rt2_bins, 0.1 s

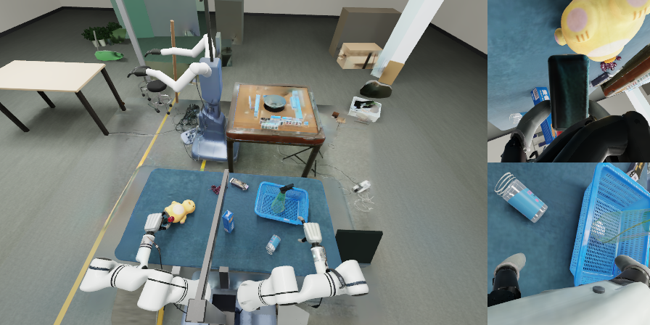R 328 -393 201, 43 39 -82, 88 1 47, 106, tips 0 67 144, -10 161 153, -14 80 84, -31 80 76, -48 86 70. L 373 372 170, 43 -65 -62, 90 24 37, 35, tips 15 90 126, 34 126 145, 27 79 93, 41 82 81, 57 89 63. Camera -101 -62 1304, 64 0 -77, 2 -100 2

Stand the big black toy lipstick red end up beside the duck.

0 128 128 128 128 128 128 0 128 128 128 128 128 128 128 128 128 128 128 128 128 128 128 131 139 125 108 127 143 255 128 128 128 128 128 128 128 128 128 128 128 128 128 128 128
